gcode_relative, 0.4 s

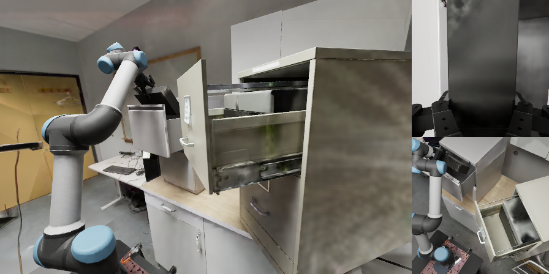R 536 274 714, 57 -17 -80, -81 7 -59, 53. Camera -163 -590 669, 80 55 -23, 55 -83 -6

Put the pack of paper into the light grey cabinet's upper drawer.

G91 G1 X11.3 Y-1.0 Z-18.0 A0.2 B3.1 C0.0 S12.4
